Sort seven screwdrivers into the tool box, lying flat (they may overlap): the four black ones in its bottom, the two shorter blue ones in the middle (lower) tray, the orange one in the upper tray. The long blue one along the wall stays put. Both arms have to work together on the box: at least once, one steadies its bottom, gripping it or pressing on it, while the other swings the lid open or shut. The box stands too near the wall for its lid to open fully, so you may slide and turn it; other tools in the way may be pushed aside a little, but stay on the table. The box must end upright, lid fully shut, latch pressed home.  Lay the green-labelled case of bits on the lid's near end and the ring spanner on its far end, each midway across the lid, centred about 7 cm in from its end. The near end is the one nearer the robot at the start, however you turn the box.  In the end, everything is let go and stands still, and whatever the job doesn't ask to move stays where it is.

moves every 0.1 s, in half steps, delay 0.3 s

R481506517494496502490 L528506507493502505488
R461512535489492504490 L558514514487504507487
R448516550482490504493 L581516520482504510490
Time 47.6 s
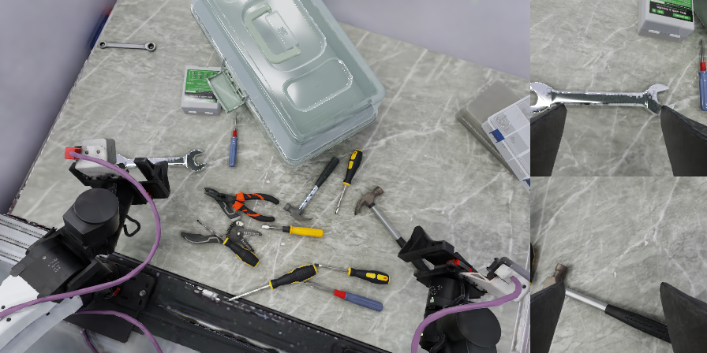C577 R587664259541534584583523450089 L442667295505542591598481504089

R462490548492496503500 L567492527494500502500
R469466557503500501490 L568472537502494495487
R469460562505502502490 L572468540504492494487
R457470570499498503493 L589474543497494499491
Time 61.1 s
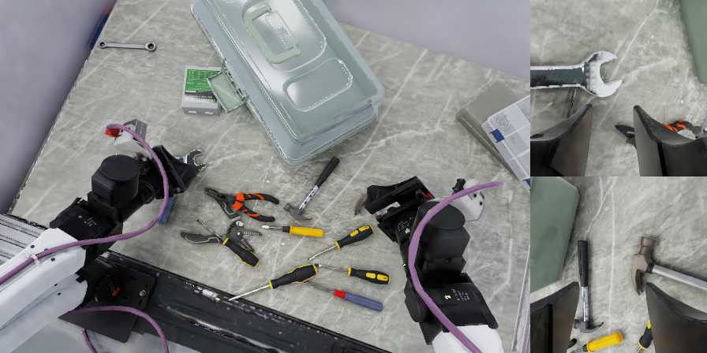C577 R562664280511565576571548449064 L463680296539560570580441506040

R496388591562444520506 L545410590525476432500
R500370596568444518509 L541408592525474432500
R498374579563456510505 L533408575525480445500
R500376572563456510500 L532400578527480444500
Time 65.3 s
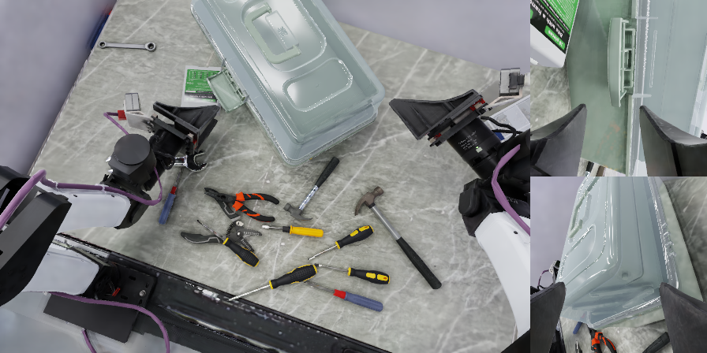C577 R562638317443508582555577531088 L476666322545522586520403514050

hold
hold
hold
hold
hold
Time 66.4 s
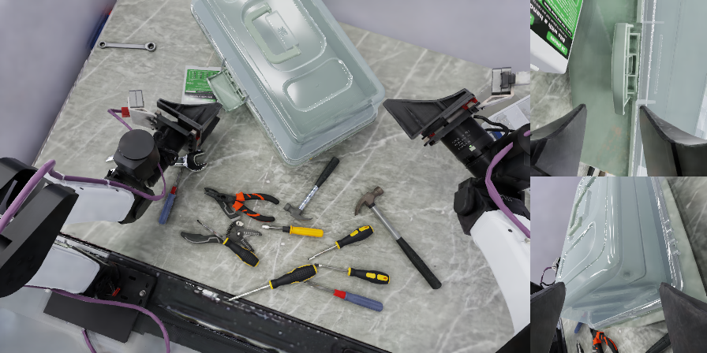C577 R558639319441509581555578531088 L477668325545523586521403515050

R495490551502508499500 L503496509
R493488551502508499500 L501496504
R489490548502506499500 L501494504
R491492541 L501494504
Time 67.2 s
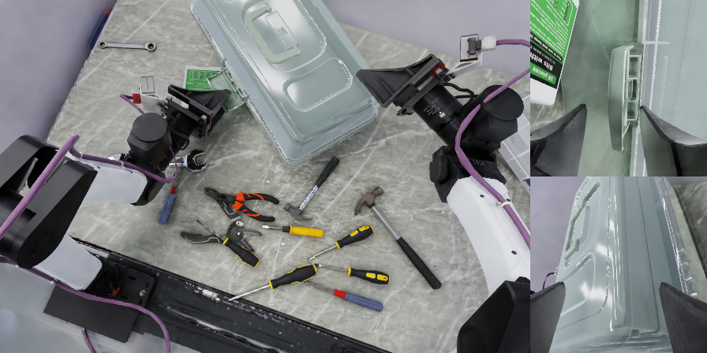C577 R549640331441509580555578531088 L481670332545523586521403515050

R487490524 L502498499502502499484
R491490522 L504496499502502499484
R497490520 L504498499502502499484
R498490518 L504498499
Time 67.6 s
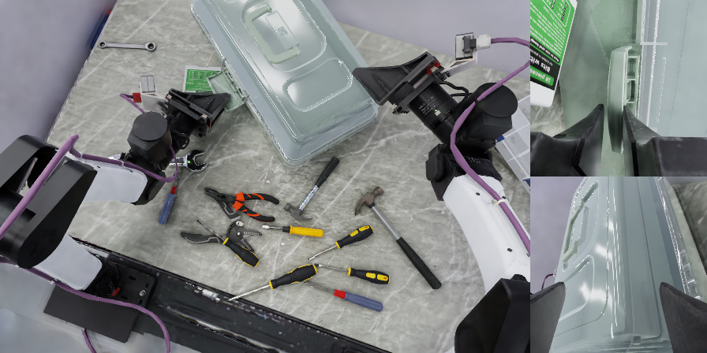C577 R547640332442510581555578530088 L481669332545523586520403515017

R498490518
R498490518
R501492515
R503494509
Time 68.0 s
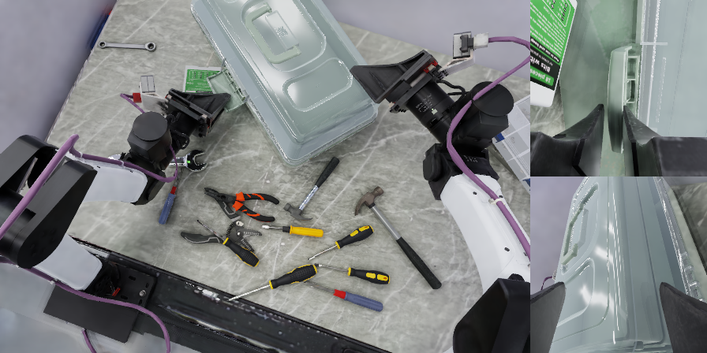C577 R547640333443510582556578529088 L481669332545523586520403515017

R506498504
R505498502
R504498501
R504500501
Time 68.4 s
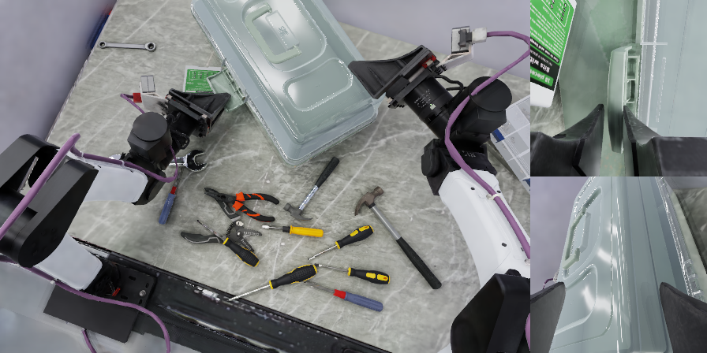C577 R546639334443509581556577531088 L481669332545523586520403515017

R504500501
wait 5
R486502473501492502500 L514494480502504499490
R471502447499484503500 L528490460502506499490
R471502447499484503500 L525490463502506499490
R479498435499486503500 L526490448
R480496424496486501500 L526490436501506497490
R467496412496494501500 L512492445501518497490
R452496407494504502500 L499492462501528497490
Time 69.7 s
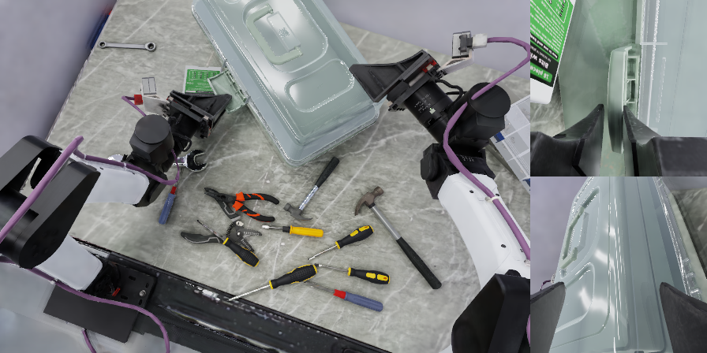C577 R547640333444508582556577531088 L482669331544522587520403514017

R434494411497512503500 L486492484501538497490
R418494417497516503500 L476494493499542498490
R416494424498516505500 L479494501499542498490
R423494427499518504500 L489494504499544498490
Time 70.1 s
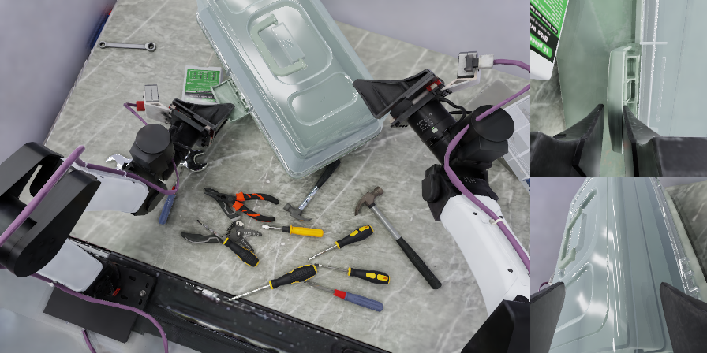C577 R548640325449509586559576527089 L483669327549522584522403513017

R436494432499520504500 L505494509499544498490
R444494431500522506500 L514494510499546496490
R451492434498522507500 L522494509497544497490
R452492436500522506500 L529494509497544499490
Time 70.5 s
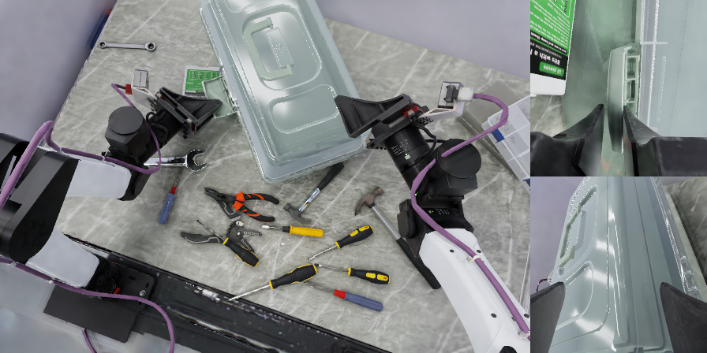C577 R541640317462510592563575518089 L477669329562522575523403510017

R456492441500522506500 L533494510497544499490
R458492443501522508500 L536494511497544499490
R460492448501522508500 L540494511497546497490
R464492451501524508500 L543494513497546497490
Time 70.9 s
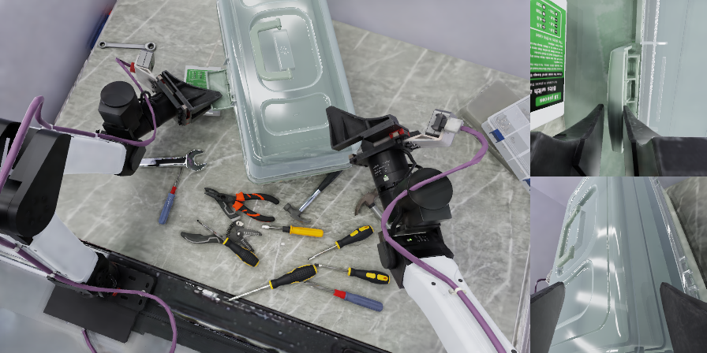C577 R538640311480510597567574506089 L478669334574522563524403506017

R466490457503524508500 L547494513497544497490
R469492460503524508500 L550494514495544498490
R468492465503524509500 L549494512496544499490
R470492470503520509500 L548494509494540500490
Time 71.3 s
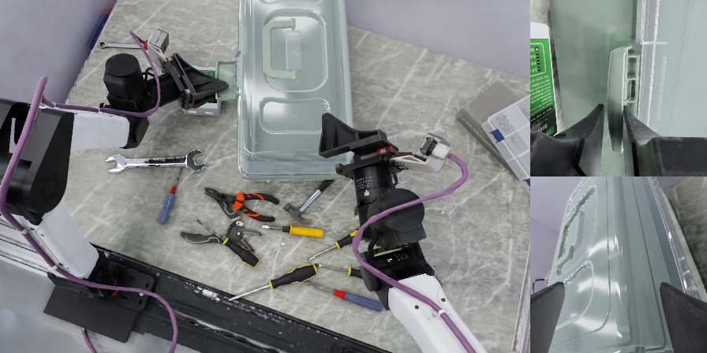C577 R537640307498510599567574494089 L481669340584522549524403501017

R472492476503516509500 L541494502494534500490
R473492484503512508500 L535494498493528498490
R473492490504510505500 L530494496493524498490
R473492495504508505500 L524494496493522498490
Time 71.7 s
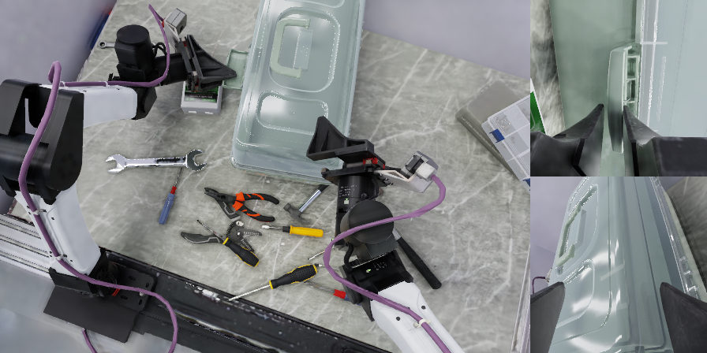C577 R535640304515510598565574483089 L487669347592521533524403496017

R472492499504506505500 L522494496493520498490
R470494500502504506500 L520494497493518498490
R471494502501504504500 L520494497493518498490
R470494500 L517494494494516500490
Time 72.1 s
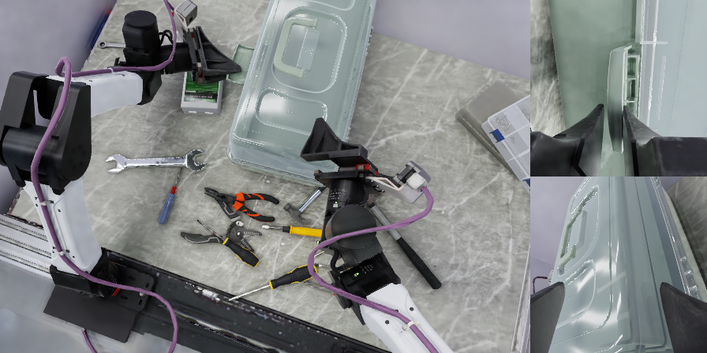C577 R534640303522509597564574479089 L488669349594521526523403495017

R472494499 L516492490494514500490
R473496497501494504500 L514494485494510500490
R476496498501494504500 L513494483493508498490
R473496497501492504500 L512494481493508498490
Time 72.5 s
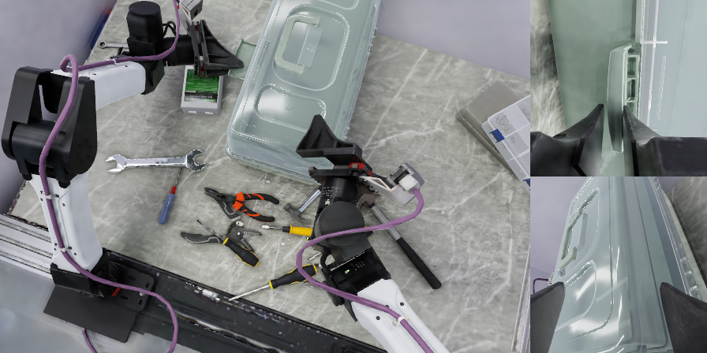C577 R534639304527508596562575476089 L490669352595521521523403494017

R473496497501492504500 L512494481493508498490
R476496498501492502500 L512494481493508498490
R476496498501492502500 L512494481493508498490
R478496499501492502500 L513494483493508498490
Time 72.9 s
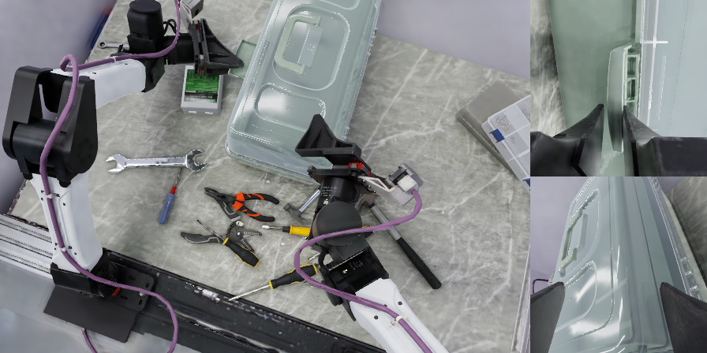C577 R533639304529508595562575475089 L490669352595521521523403494017

R478496499501492502500 L511494483493506498490
R480496498501490504500 L511494483493506498490
R481498500501490504500 L511494483493506498490
R481498500501490504500 L511494483495506498490
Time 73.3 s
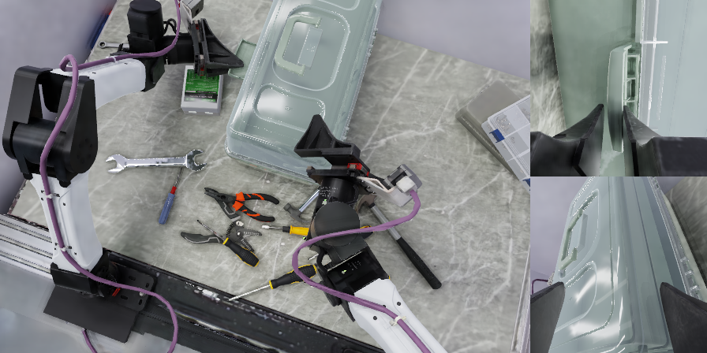C577 R533639303529508595562575475089 L490669352595522520524403493017

R501476504499490496500 L506496492497502499490
R524456507498490488500 L500498500500500500490
R524454507498490488500 L500498500
R522428501496492476500
R521404495498498465500
R507400495496502453500
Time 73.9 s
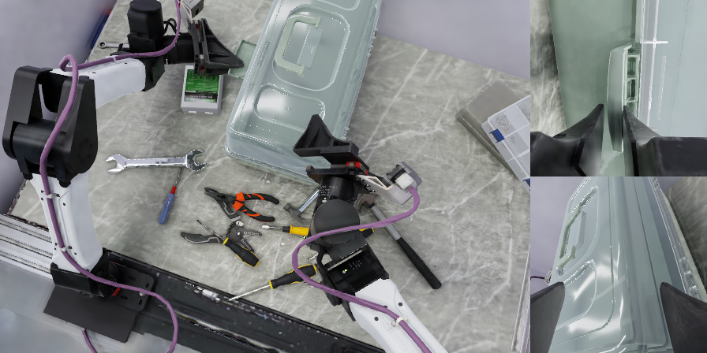C577 R533639304527510596564572474089 L490669352595522520524403493017

R494410496496506446500
R473450501489508440500
R474492509482514432500
R479526520478522427500
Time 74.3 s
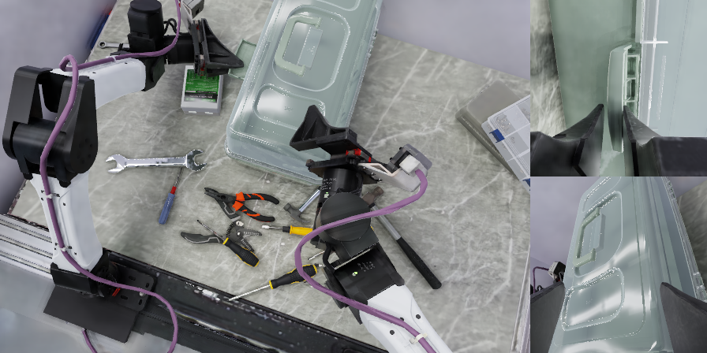C577 R529627304521508597573564479089 L490669352596522520523403493017

R481542524475524424500
R483534523478526425500
R484518521481526428500
R485508522484526429500
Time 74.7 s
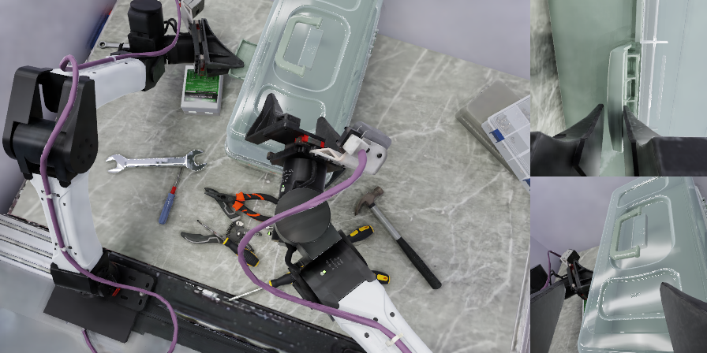C577 R514620306517504599587546483089 L490669352596522520523403493017

R485510522483526428500
R485514522482526426500
R485518522480526426500
R495532521480526424500
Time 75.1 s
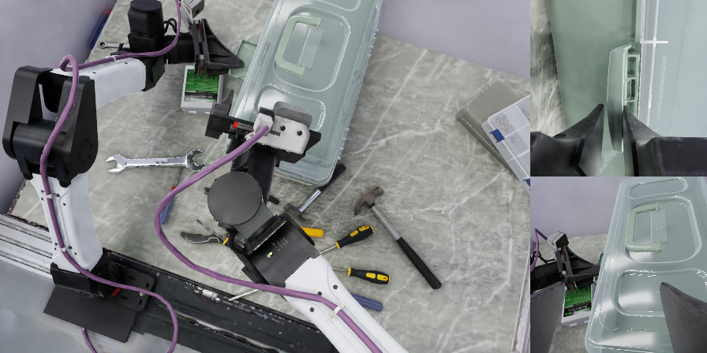C577 R500621310518504598596520482089 L490669352596522520523403493017

R505540520480524426500
R528560513481524428500
R544566510483524434500
R553558507487524445500
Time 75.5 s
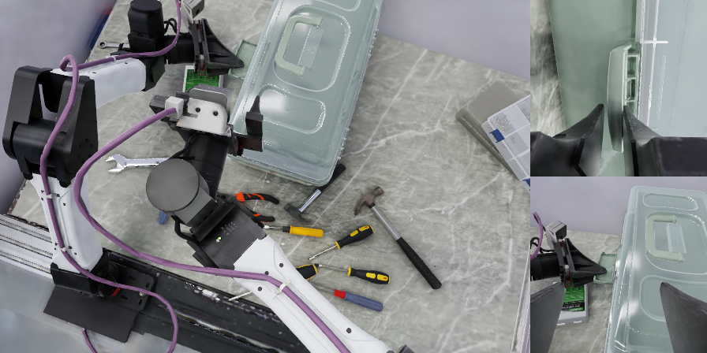C577 R487622313520502598598493480089 L490669352596522520523403493017

R557548505492522454500
R556544503493522462500
R556546503492522467500
R556550503492522471500
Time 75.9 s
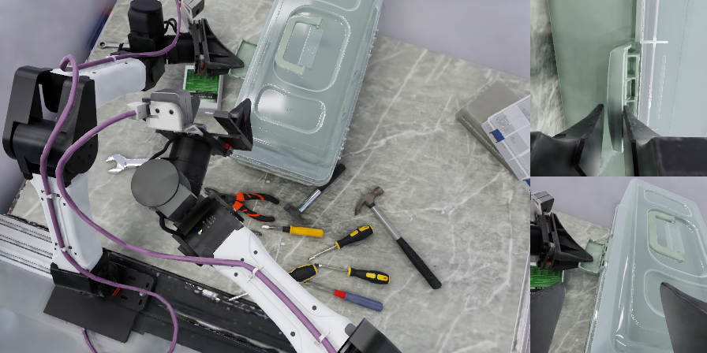C577 R485630314521502598592466481089 L490669352596522520523403493017

R556552502490520472500
R556550502491520474500
R553550500491520474500
R553550500491520475500
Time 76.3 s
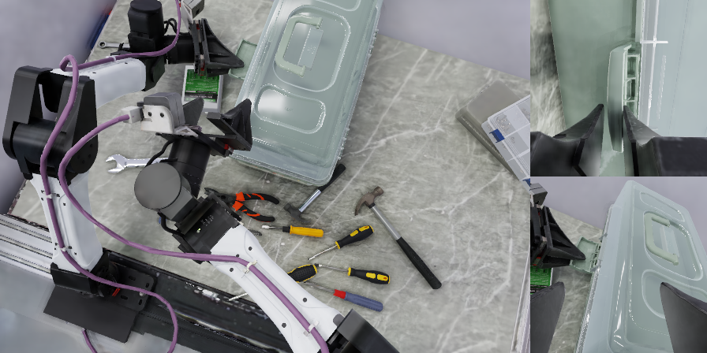C577 R485633314522500597588458480089 L490669352596522520523403493017

R553546500492520477500
R555540500491520482500
R555534500492520484500
R555530500493520486500
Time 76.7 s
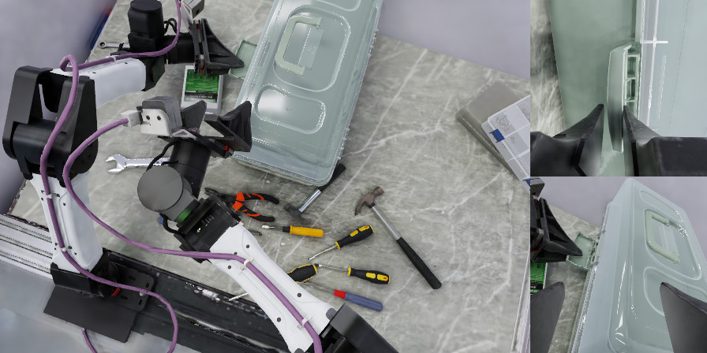C577 R485635314523499597586452480089 L490669352596522520523403493017

R555530500493518486500
R553532500493518486500
R549528502493518487500
R537510504496514495500
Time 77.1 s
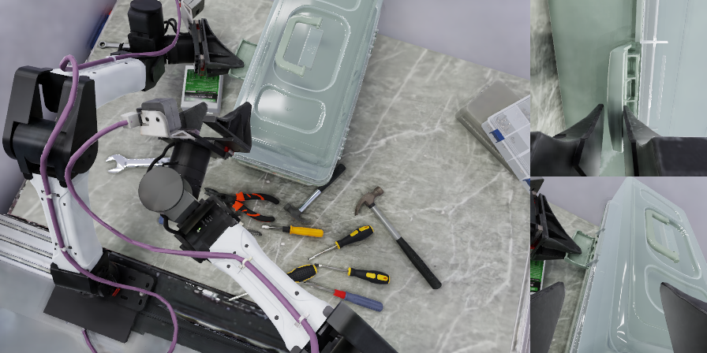C577 R485636314523499597584450480089 L490669352596522520523403493017

R525502506499510498500
R517502507
R508502504
hold
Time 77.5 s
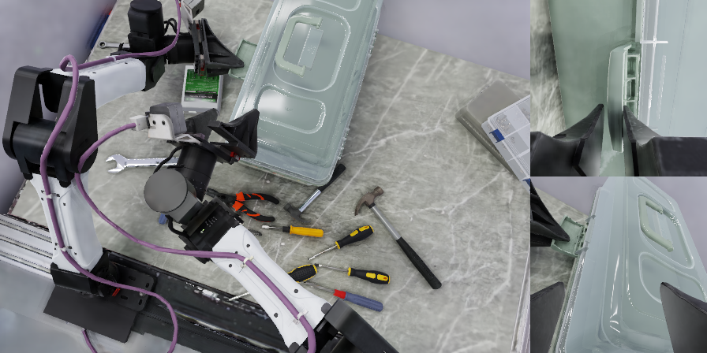C577 R490640313528500596580445476089 L490669352596522520523403493017

R496502499
R496502499
R496502499
R494500500
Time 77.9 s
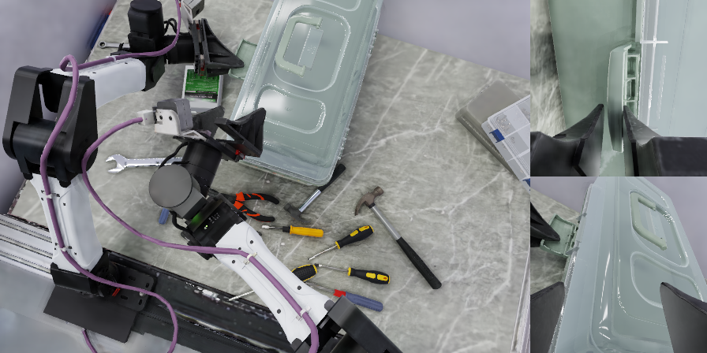C577 R492640314531500595579445474089 L490669352596522520523403493017

R494500500
R496500499
hold
R498506501497498491500
R500510500493498481500
R508512499491498475500
R518514496491498475500
R545504497494508483500 L487514507497502503490
R568490499499518490500 L475528513495504504490
R565472503503520497500 L475528513495506504490
R558462501505518502500 L475528513495504504490
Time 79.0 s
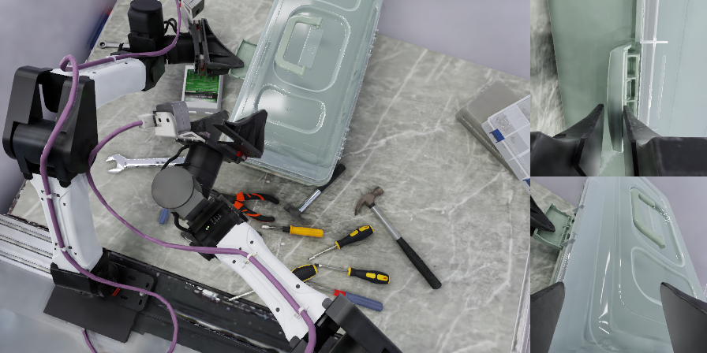C577 R493643313531501595573436477089 L490669352596522520523403493017

R558460501505518502500 L476528511
R567444498507518513500 L480528509
R576430494511520524500 L480528509
R592414489515520535500 L478528510
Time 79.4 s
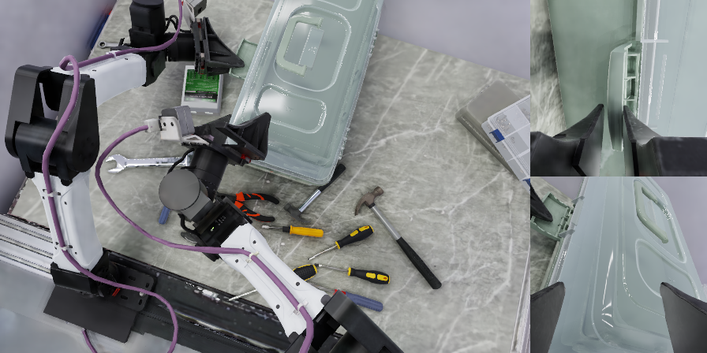C577 R495645313530501595572434478089 L490669352596523516524403494017

R603398485518520545500 L479528512
R616388480520522550500 L477526514499494503490
R605400484517524541500 L478526516499492504490
R610408482517526541500 L479526518500490506490
